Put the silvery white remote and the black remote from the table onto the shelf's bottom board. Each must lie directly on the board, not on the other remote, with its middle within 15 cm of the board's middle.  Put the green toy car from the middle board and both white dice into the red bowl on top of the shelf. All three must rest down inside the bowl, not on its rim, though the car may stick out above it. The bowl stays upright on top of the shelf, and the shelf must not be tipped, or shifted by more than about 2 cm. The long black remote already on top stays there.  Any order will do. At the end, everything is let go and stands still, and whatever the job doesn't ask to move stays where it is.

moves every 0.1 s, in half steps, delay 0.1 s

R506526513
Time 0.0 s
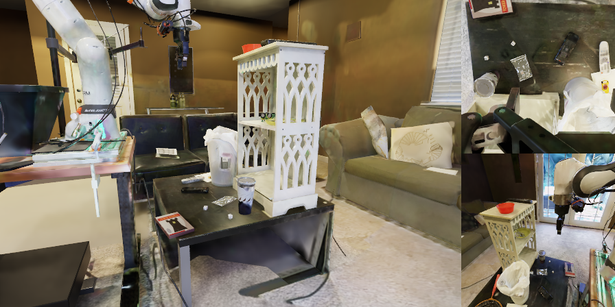C513 R443468559499600495458504590083e340381506

R511552526503498503500
R511552526
R514566536
R514574542
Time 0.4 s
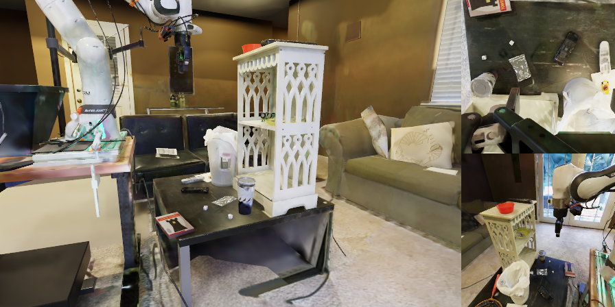C513 R444473561499600495457504590083e343380508

R516582550504500505500
R510566543
R510568543504502505500
R513572546505502503500
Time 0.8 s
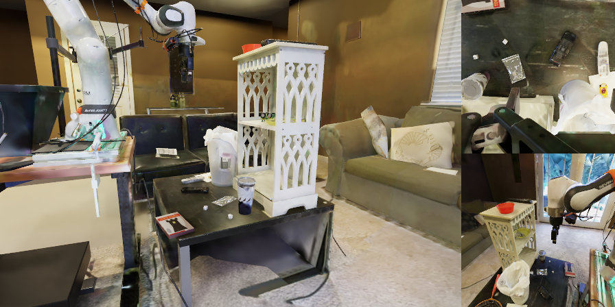C513 R447484565497600495455503589083e351378511

R512580551505502503500
R508568543
R508572545505502503500
R509574547505502503500
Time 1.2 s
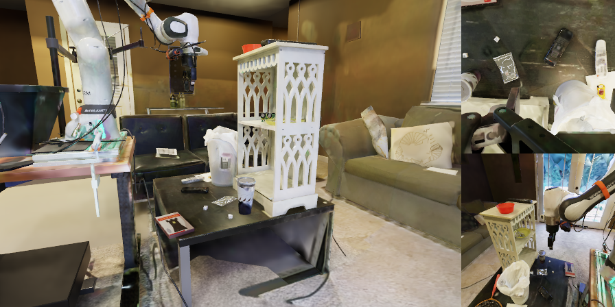C513 R449494570496600497454501589083e360377516

R510582551505502503500
R505568542
R504572545505502503500
R507574548504502501500
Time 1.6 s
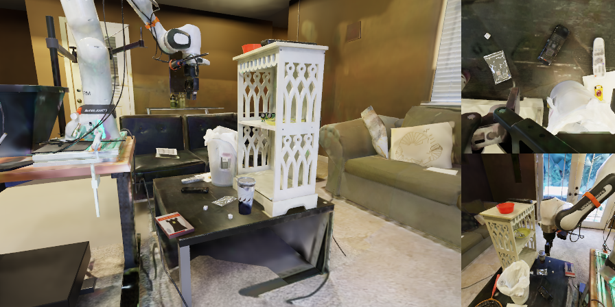C513 R450505575495600498453500588083e370377520

R508582552506502500500
R506568544
R504572545
R507574548
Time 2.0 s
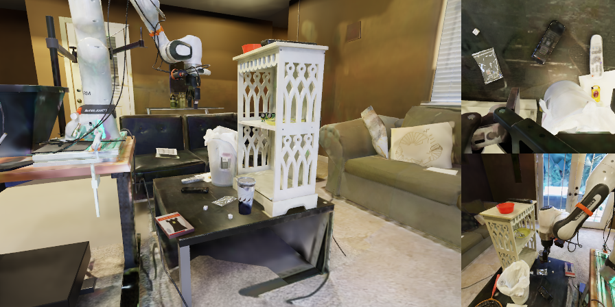C513 R450516580495600500453498588083e379379525

R509580554504502501500
R511566547
R510572545502502499500
R511576547503502497500
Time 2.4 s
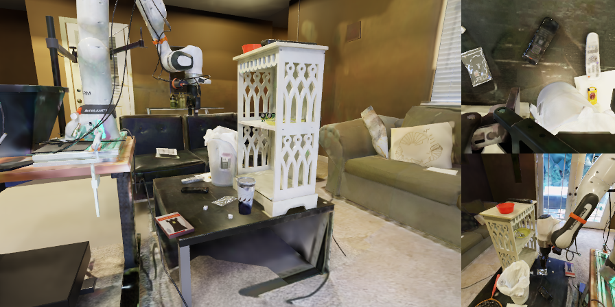C513 R450527585495600502453496588083e388382530

R510584549
R508572543
R506576544501500498500
R506578544503500495500
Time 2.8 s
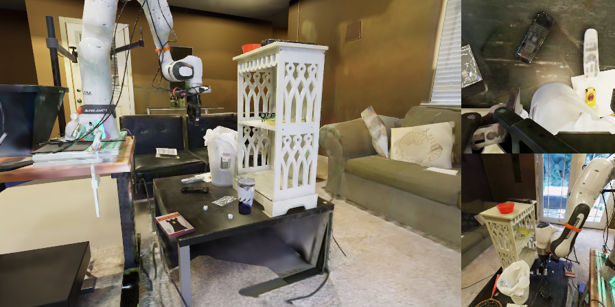C513 R450538590496600504453495588083e398386536

R507586546502500493500
R506572538
R506576538501502496500
R507580540502502493500
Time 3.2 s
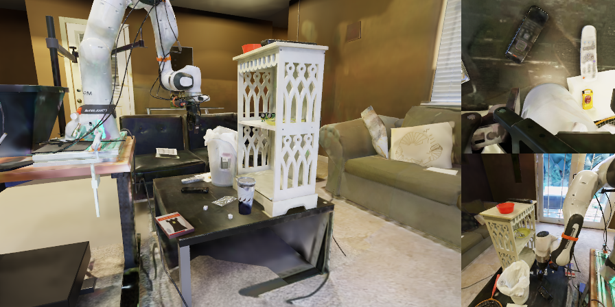C513 R448549595497600505452494588083e405393542

R506586544502502491500
R506574536502500493500
R502578539502500493500
R503580541504500491500
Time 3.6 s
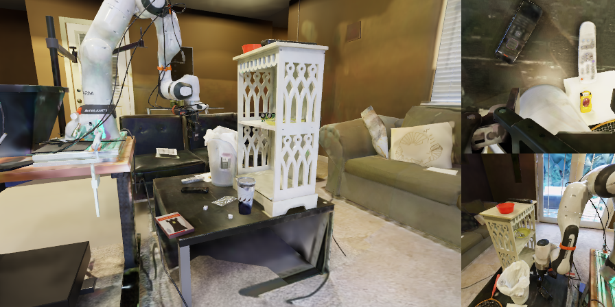C513 R447560600500600507452494587083e411400550

R504588543503500489500
R504574536502500491500
R501578539503498489500
R502580543503498487500
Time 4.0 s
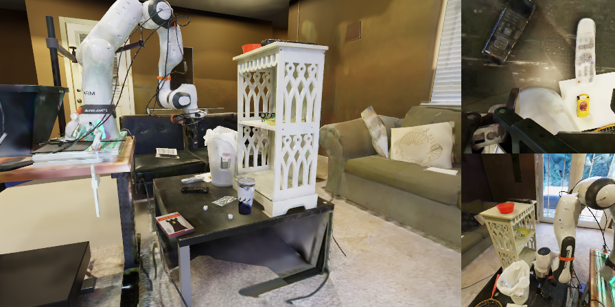C513 R445570605503600509451494587083e413409559

R500586546504496484500
R501572539503498489500
R497576542504498486500
R500580544506498484500
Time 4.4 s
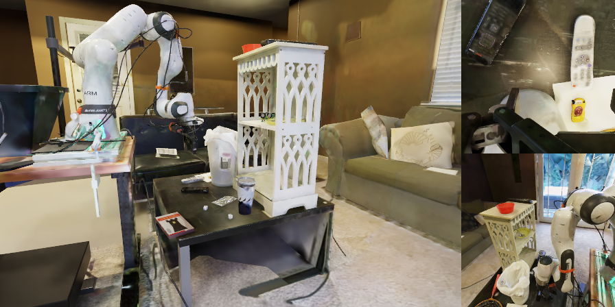C513 R443581610508599511448495586083e413419569

R499586548507496481500
R499574540506498484500
R497576542506498484500
R498578546507496479500
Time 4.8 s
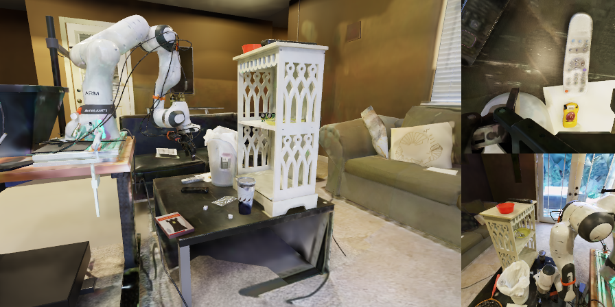C513 R440591615514598515445495584083e409431578

R497580551509496479500
R498570544507496479500
R497564540507496481500
R502554537507498481500
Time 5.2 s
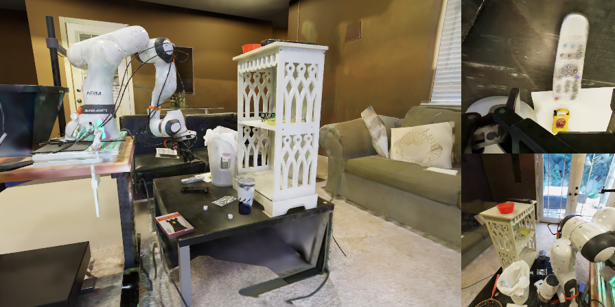C513 R437601620521596518442497582083e403443586

R505546534508498483500
R508538529506498486500
R507532525504498486500
R510526522505500488500
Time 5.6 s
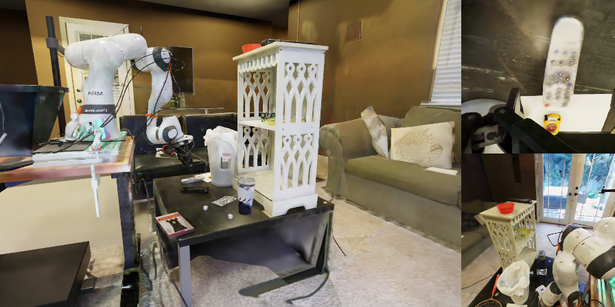C513 R435608624526594521440499580083e397452590

R510520520505500488500
R508518521504500491500
R507518519504500491500
R507518517504502491500
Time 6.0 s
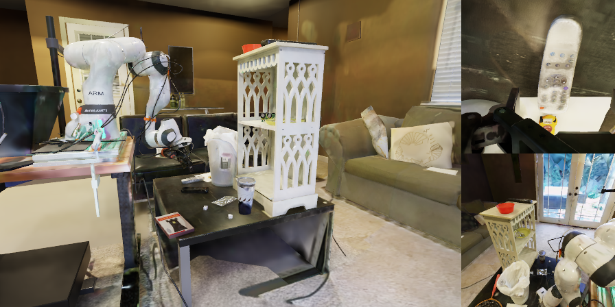C513 R434611626529593523439500579083e393456592

R510512514504502493500
R509508510504502493500
R513504509503502495500
R514502506
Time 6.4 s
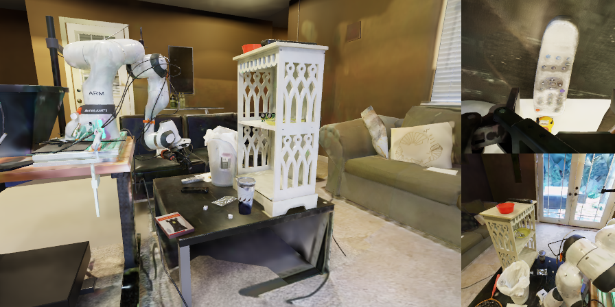C513 R434613627530592524438500579083e391459593

R512500507
R512500505
R507500504
R505502503
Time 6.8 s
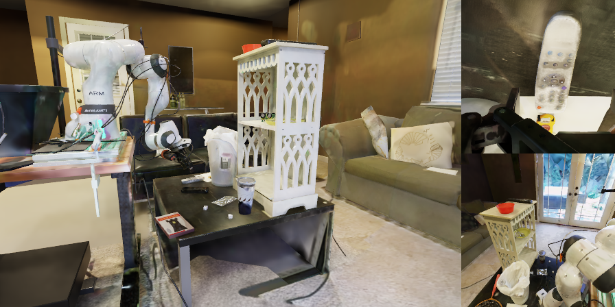C513 R435613627532592524439500579083e391460593

hold
hold
hold
hold
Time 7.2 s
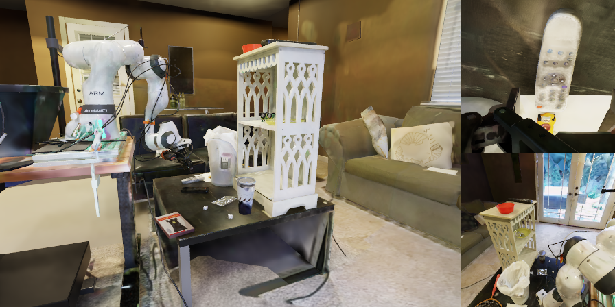C513 R435613628532591524439501579083e390461593

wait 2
R510522506
R522544513
R530564517
R534576518
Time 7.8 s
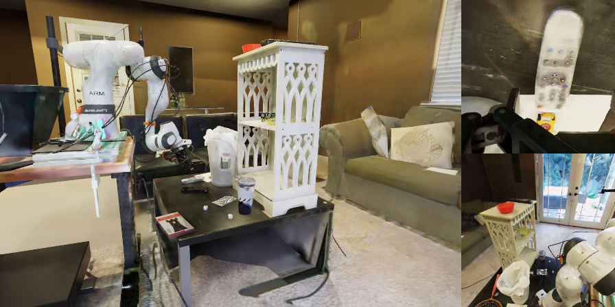C513 R437615629533591525439501579083e390463593

R531576516
R528570517
R523556514
R518544514
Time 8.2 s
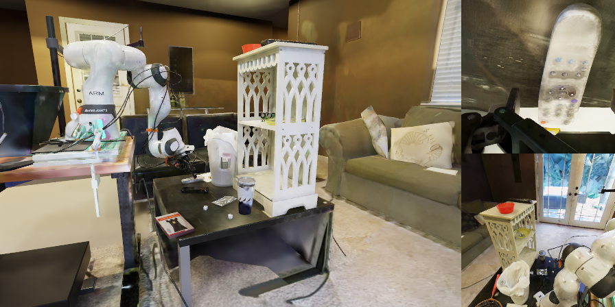C513 R440624630533591525439501579083e392472591

R513530509
R510520506
R507512502
R506508500
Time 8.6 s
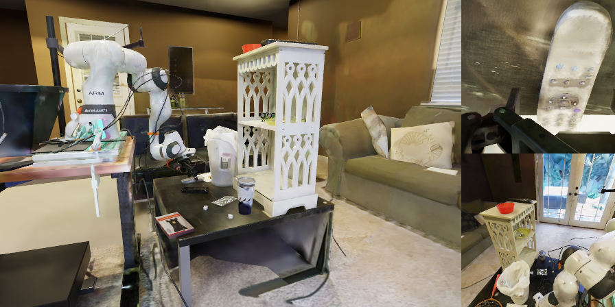C513 R442628632534591526439500579083e392477590

R506508498497502503460
R505508496497502503460
R503506497497502503460
R501504498499500502460
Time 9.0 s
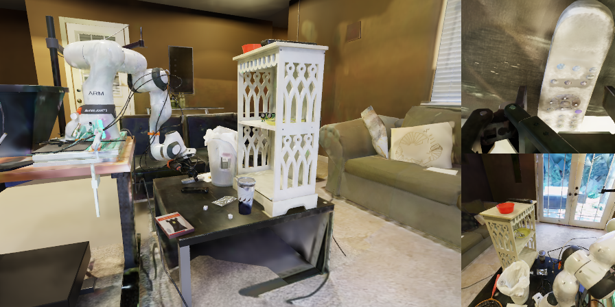C513 R442628632533591525439501579066e392477590

R500502500499500502460
R496502501500498500460
R494502502500498500460
R494502502500498500460
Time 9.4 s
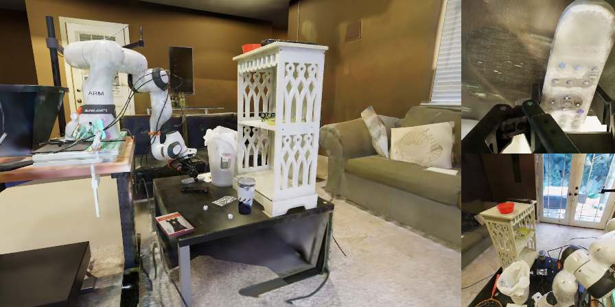C513 R443628632533591524440501580047e393477590

R494500502500498500460
R494502502
R494500502
R494500502
R494500500
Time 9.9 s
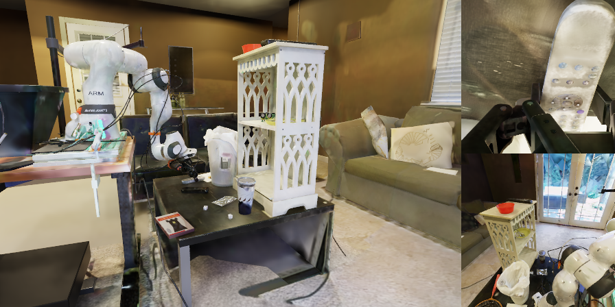C513 R443628632533591524440501580047e393477590

R491480498
R488460495
R477430486
R470402475
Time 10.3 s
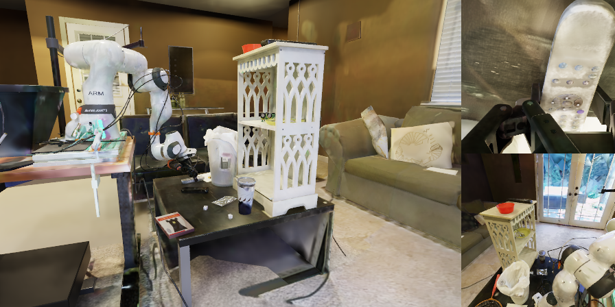C513 R442628632533591524439501579047e393476590

R478408475
R485424477
R495444481
R500460484
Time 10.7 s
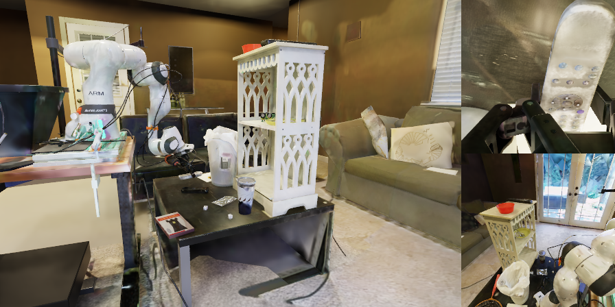C513 R439621631532591525439500579047e392469592

R502468485
R503472487
R504476491
R502482493
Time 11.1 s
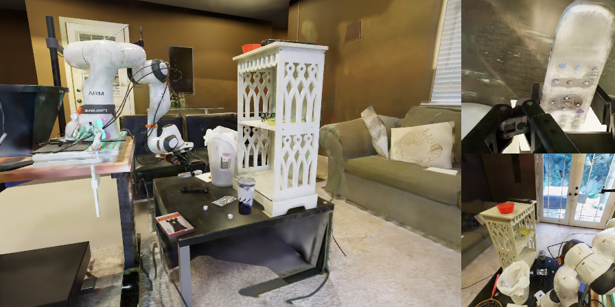C513 R438618630532591525439500579047e392466592

R503488495
R503494497
R506500498
R506504498
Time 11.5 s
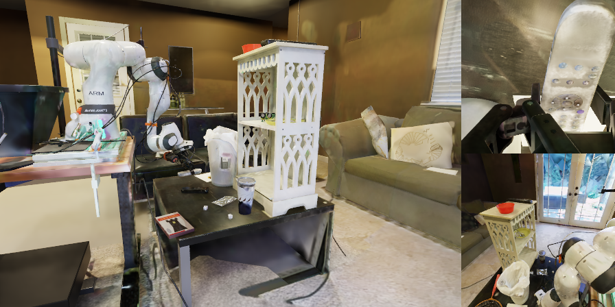C513 R438616629532592524439501579047e392463592

R504504501
R502506501
R501506502
R501506502
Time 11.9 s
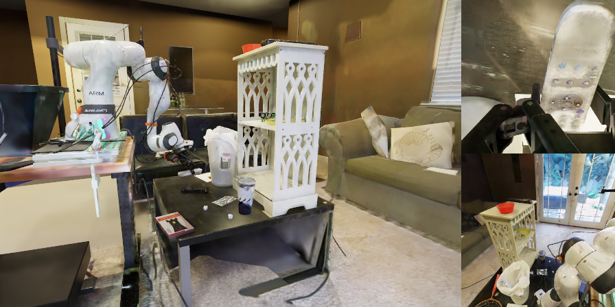C513 R439615629533591524439501579047e392463592

R501506502
R502506501
R502506501
R503504503
R503504503
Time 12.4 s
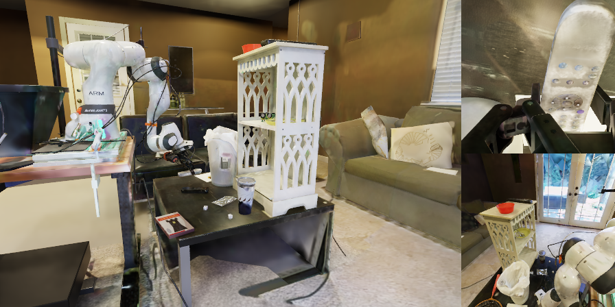C513 R438616629533591524439501579047e392463592

R502502506
R501502504
hold
hold
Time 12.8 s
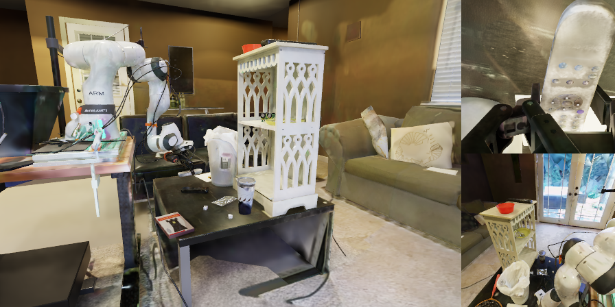C513 R439616629533591524439501579047e392464592

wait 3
R507494479497506503490
R513490457493510506490
R522484430490516509490
R528478407486520510490
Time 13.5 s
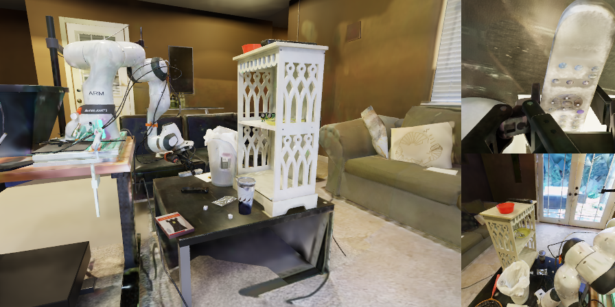C513 R440616627533591523441501580047e393463592

R523472413487518512490
R525466410485518513490
R523460411485518514490
R524458406485518514490
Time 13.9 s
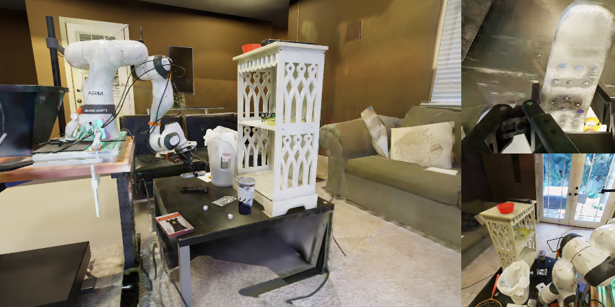C513 R446615616534593516448504585047e398461590

R513464426487512514490
R517462427489510513490
R521462428489506513490
R529460419489506513490
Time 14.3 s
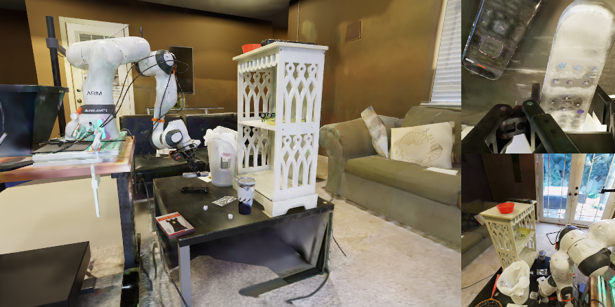C513 R452612606532594510456506589047e403456587

R521466434489504511490
R530464436491500511490
R535462438493498510490
R542460436494498510490
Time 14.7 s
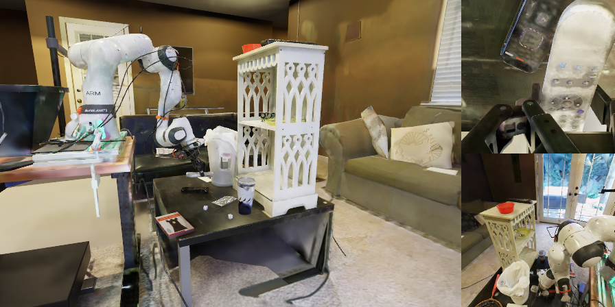C513 R459609597532595506459508591047e410452584

R531466446494498510490
R540466449496496509490
R545468454496496507490
R556468453498496507490
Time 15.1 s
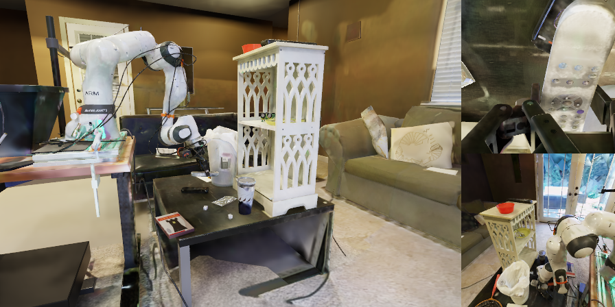C513 R467606589532595505461509591047e416449578

R542472463496496507490
R552476469498496507490
R561478475499494504490
R574480475501494504490
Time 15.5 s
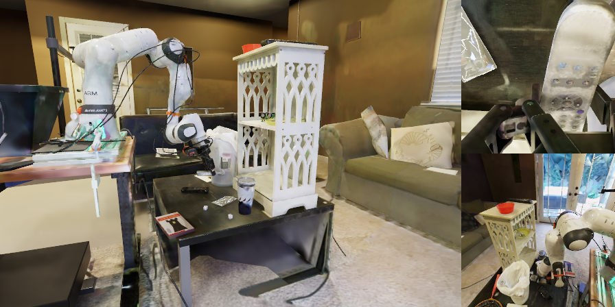C513 R476603584532595504461509592047e422447573

R559484480499494504490
R563486480501496504490
R569488487501496502490
R578488491502494501490
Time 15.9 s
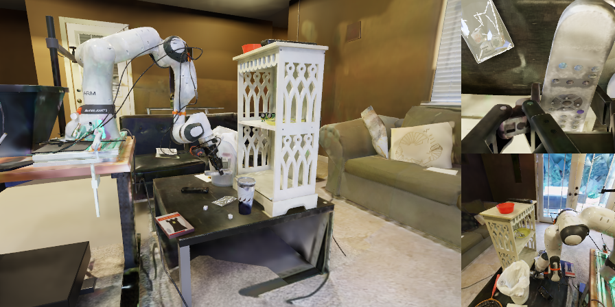C513 R487601580534594505462509592047e427447567

R559492496502494501490
R565498496502494501490
R570502497504494501490
R581506498504494501490
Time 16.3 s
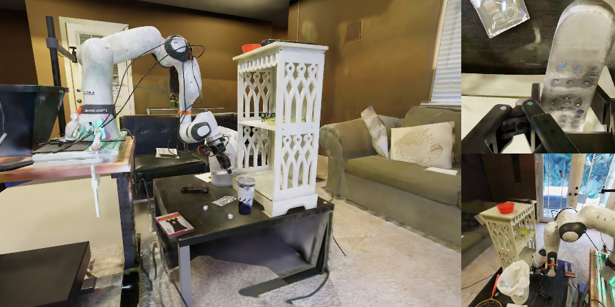C513 R499599579537593506462509592047e431447562

R565506501504494501490
R572508499504494501490
R577508499506494500490
R587510501506494498490
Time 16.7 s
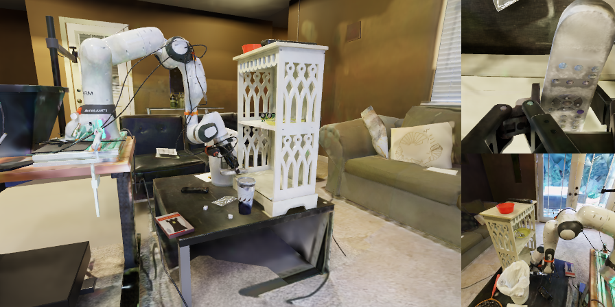C513 R509599578539592509462507592047e435450556

R571508501506494498490
R577510499506494498490
R581512500508494498490
R588514503507494496490
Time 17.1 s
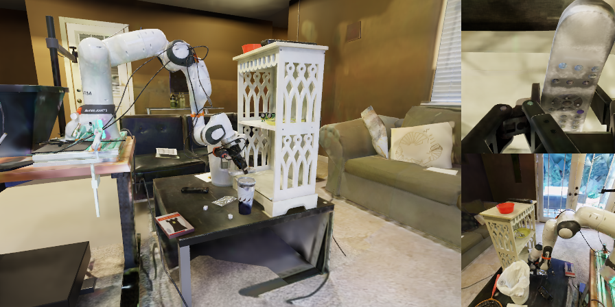C513 R520599577541590512463505593047e439454550

R571510501506494498490
R565518501505494496490
R557522505506494498490
R554524506506494498490
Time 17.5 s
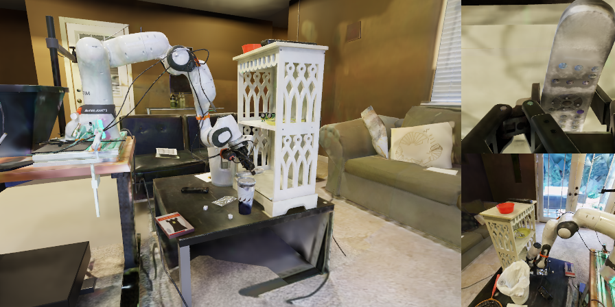C513 R530600577543589515463503593047e441460544

R549522505506494498490
R540516501503494497490
R534516501501494498490
R526516503500494500490
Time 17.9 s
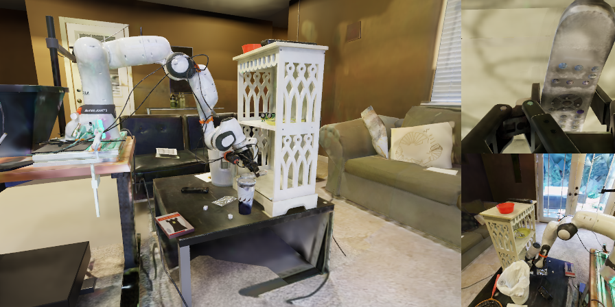C513 R535603577545588517463501593047e442467540

R522518506500494500490
R522516506500494500490
R524516504500494500490
R521512500501494502490
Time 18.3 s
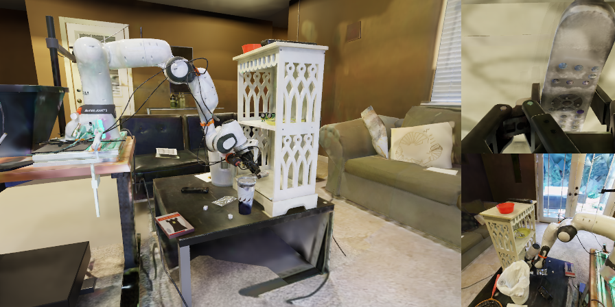C513 R537605578545587518463500593047e442471539

R516512498499494502490
R513510496499494502490
R512508497498494501490
R510506497498494501490
